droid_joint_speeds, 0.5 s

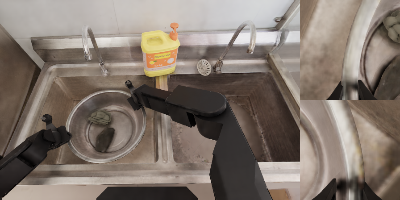R joints -71 2 110 -52 -96 -14 46, 554 33 96, 20 18 -96, 61 -79 -2, 26. L joints 18 -56 -40 108 88 55 -40, 381 344 120, 37 -9 -92, 39 -89 25, 15. Camera 154 -41 836, 50 1 -87, -1 -100 -2

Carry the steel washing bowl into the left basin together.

[0.00, 0.01, 0.00, 0.00, 0.00, 0.00, -0.01, 1.00, 0.01, 0.00, 0.00, 0.00, 0.00, 0.01, -0.01, 1.00]
